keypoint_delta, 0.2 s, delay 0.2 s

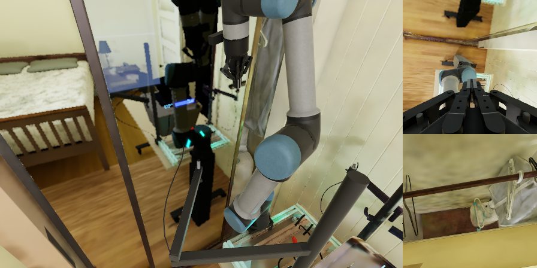R 125 232 657, 15 98 16, 79 -21 57, 1. Camera 1039, 0 56 83, 100 0 0

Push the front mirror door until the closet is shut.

R396500430464491546436488553
